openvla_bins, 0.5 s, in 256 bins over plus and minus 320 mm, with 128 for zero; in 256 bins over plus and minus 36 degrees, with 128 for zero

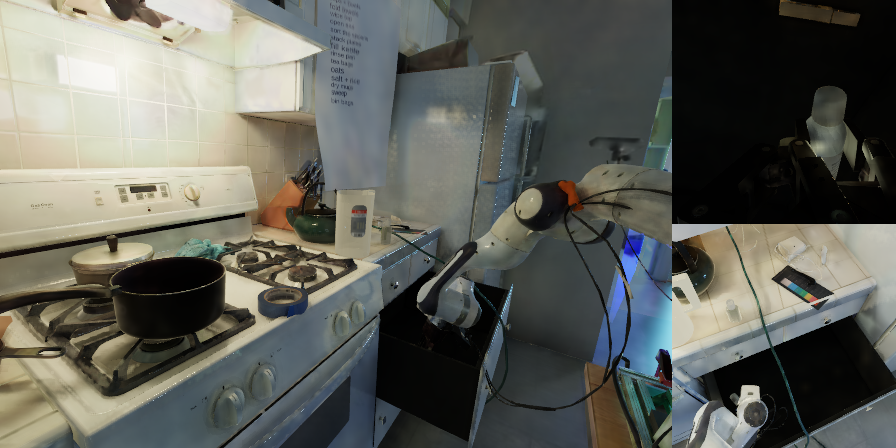R 279 478 1117, -37 90 23, -20 16 -97, 30. Camera 328, 5 -98 -21

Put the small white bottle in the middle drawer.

127 146 132 128 126 127 1
